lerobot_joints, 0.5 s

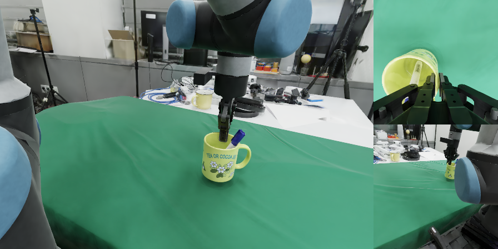R joints -212 -84 126 -133 -90 -128, 441 -113 117, 1 0 -100, 99 11 0, 6. Camera -22 -206 352, 83 36 -42, 41 -91 4
{"j1.pos": -211.6, "j2.pos": -83.9, "j3.pos": 126.4, "j4.pos": -132.5, "j5.pos": -89.9, "j6.pos": -127.8, "grip.pos": 7}

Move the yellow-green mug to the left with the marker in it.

{"j1.pos": -207.6, "j2.pos": -84.6, "j3.pos": 127.1, "j4.pos": -132.6, "j5.pos": -89.9, "j6.pos": -139.3, "grip.pos": 0}
